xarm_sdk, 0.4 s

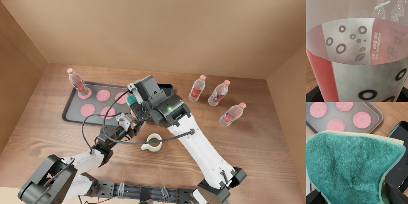R 315 43 326, 43 40 -81, 68 -73 0, 56. L 325 64 173, 77 -62 -14, -62 -78 1, 62. Camera 26 -20 895, 48 2 -88, 8 -100 2
right.set_servo_cartesian([315.3, 43.4, 326.5, -179.9, -35.8, 43.1])
right.set_gripper_position(485)
left.set_servo_cartesian([324.7, 63.8, 173.1, 177.8, -82.0, -36.3])
left.set_gripper_position(538)

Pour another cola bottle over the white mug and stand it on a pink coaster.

right.set_servo_cartesian([317.6, 40.4, 347.9, -179.7, -35.7, 42.6])
right.set_gripper_position(257)
left.set_servo_cartesian([362.0, 113.9, 165.6, 176.6, -82.2, -23.8])
left.set_gripper_position(429)
